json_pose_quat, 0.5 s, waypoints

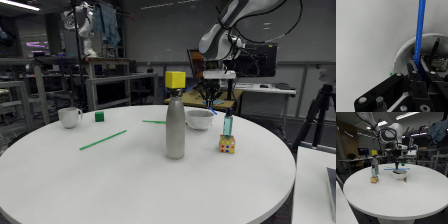R 542 -228 130, 1 1 -100, 78 62 1, 7. Camera 185 591 328, 58 -77 -26, -80 -60 1
{"arm": {"position": [0.542, -0.228, 0.130], "rotation": [0.000, -0.435, -0.900, -0.007], "gripper": 0.007}}

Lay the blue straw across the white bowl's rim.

{"arm": {"position": [0.582, -0.228, 0.123], "rotation": [0.004, -0.446, -0.895, -0.003], "gripper": 0.000}}
